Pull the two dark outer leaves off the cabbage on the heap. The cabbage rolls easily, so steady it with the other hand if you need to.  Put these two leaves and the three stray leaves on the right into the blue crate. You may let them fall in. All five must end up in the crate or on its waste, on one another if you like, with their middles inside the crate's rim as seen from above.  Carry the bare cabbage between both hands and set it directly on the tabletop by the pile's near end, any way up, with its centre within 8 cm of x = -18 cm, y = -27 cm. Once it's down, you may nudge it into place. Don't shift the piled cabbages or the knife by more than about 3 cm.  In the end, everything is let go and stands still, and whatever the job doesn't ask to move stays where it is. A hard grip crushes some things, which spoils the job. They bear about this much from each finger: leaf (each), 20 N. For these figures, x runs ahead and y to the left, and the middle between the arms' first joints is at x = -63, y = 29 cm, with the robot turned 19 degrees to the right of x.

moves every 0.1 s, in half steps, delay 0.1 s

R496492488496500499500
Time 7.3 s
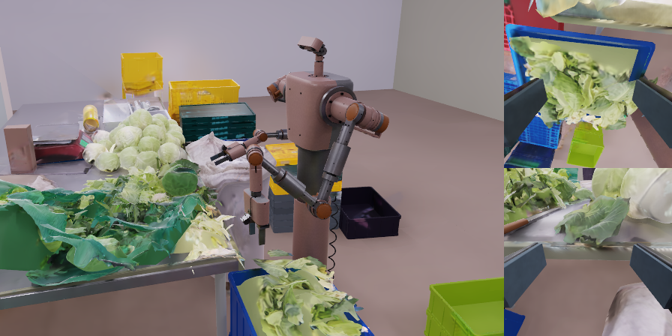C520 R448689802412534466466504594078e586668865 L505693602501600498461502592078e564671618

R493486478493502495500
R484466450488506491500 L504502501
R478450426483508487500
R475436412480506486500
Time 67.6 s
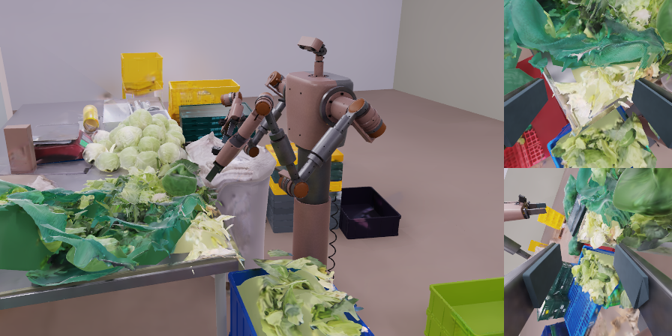C520 R470631722483543412456577546047e498676813 L467633605443581516527500596077e541647609

R491482512e472486507
R496494505
hold
hold
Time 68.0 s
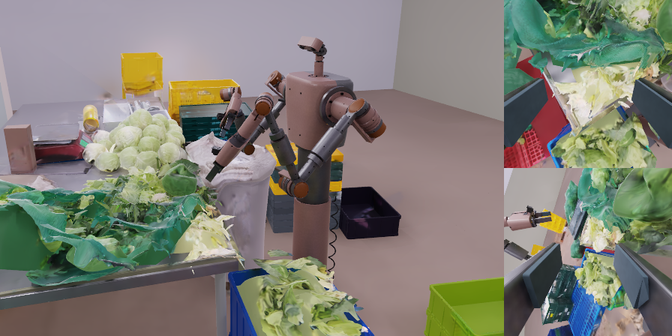C520 R470628723482543412458578546047e494674813 L467633605443581516527500596077e541647609

hold
R489512507501500498500e502504511
R461546530505500491500e512514543
R424592568508502484500e527526584
R393630610510506478500e542532624
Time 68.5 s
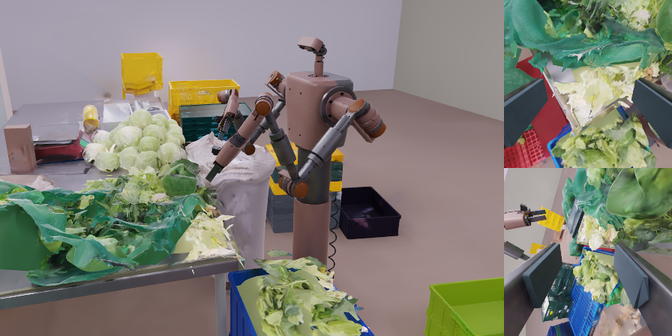C520 R463637729485547413460578548047e497676823 L467633605443581516527500596077e541647609

R379656656509510476500e556526655
R378664698506514477500e568512674
R384656734504520478500e574494681
R397634756504526484500e574474674
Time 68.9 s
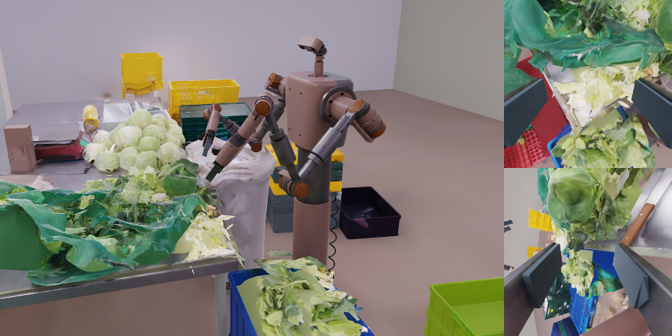C520 R439668766486553416476580554047e509678852 L467633605443581516527500596077e541647609

R413602760503528491500e569458660
R435570736505526498500e557450634
R454542688506522502500e544454599
R474520618504514501500e525468560
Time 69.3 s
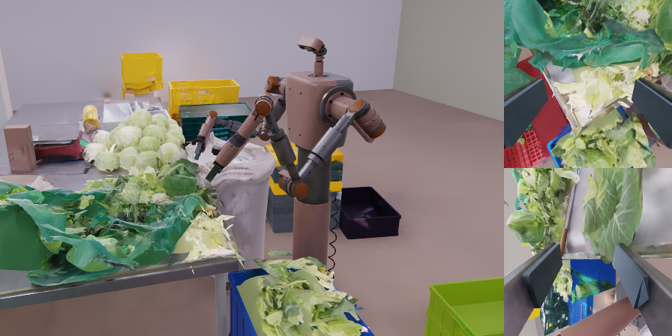C520 R424684812473555421487579560047e520672878 L467633605443581516527500596077e541647609

R490508552e508484524
R498502512
hold
hold
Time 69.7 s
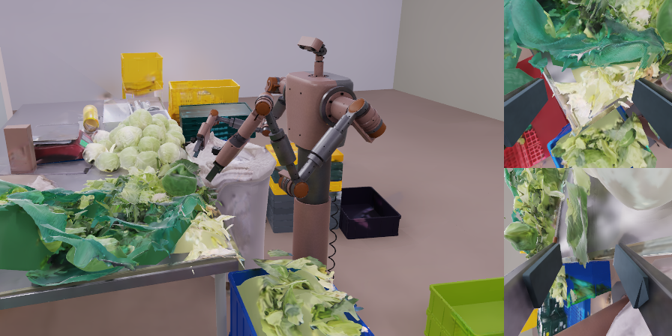C520 R423685819470556423489578561047e522669883 L467633605443581516527500596077e541647609

hold
R497506490
R492512480
R489524466
R484530456
R491520471
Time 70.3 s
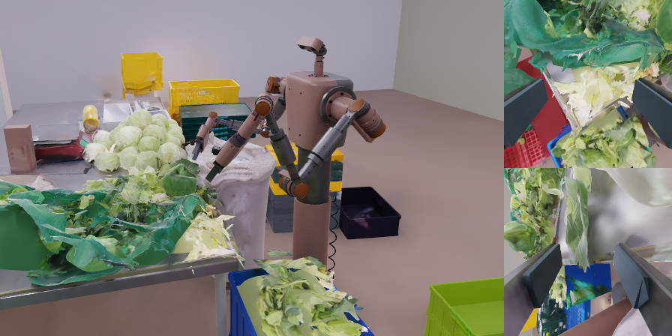C520 R421689813471556422489578561047e521671881 L467633605443581516527500596077e541647609

R492516476
R490522471
R487520472
R496512482
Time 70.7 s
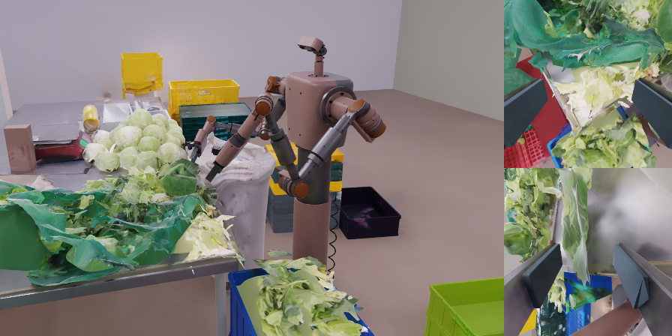C520 R419693808471556422488579561047e519673877 L467633605443581516527500596077e541647609

R497508486
R495510485
R495510485
R496508488
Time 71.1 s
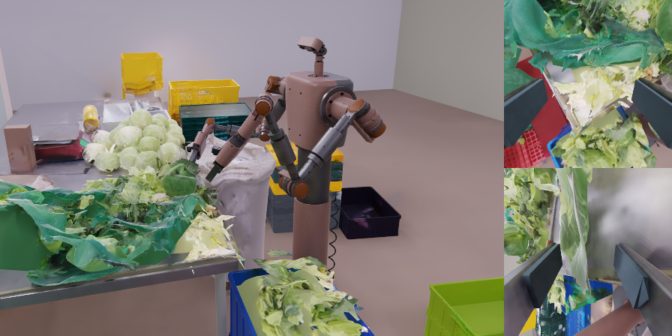C520 R418694805471556422488579561047e518674875 L467633605443581516527500596077e541647609

R495508490
R495508490
R496508488
R497506490
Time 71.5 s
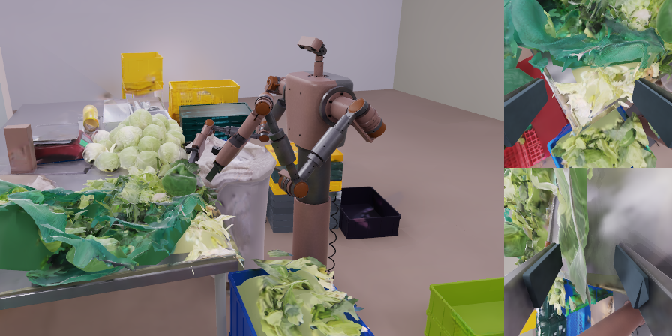C520 R417696803471556422488579561047e518674873 L467633605443581516527500596077e541647609

R498504495500500500495
R498502499500500500495
R500500500500500500495
R500500500500500500495
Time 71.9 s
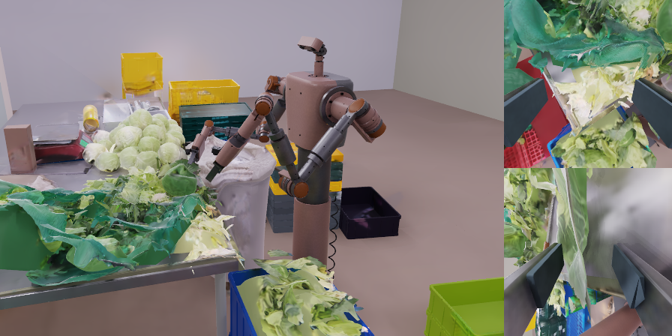C520 R417696802471556422489579561043e517675872 L467633605443581516527500596077e541647609

R500500500500500500495
R500500500500500500495
R500500500500500500495
R500500500500500500495
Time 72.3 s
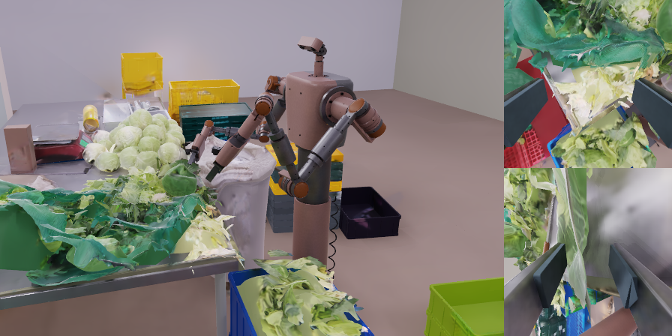C520 R417696802471556422489579561037e517675872 L467633605443581516527500596077e541647609

R500500500500500500495
R500500500500500500495
R500500500500500500495
R500500500500500500495
